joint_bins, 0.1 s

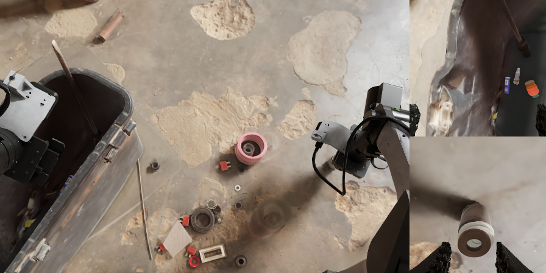R joints -27 103 66 -53 0 -76, 278 -371 49, 1 0 -100, 75 -66 0, 38. L joints -3 94 116 -81 -6 38, 366 234 337, 52 8 -85, -53 -76 -39, 93. Camera 130 -11 877, 31 -6 -95, -20 -98 0

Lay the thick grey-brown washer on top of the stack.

128 128 127 128 128 127 108 128 128 128 128 128 128 255
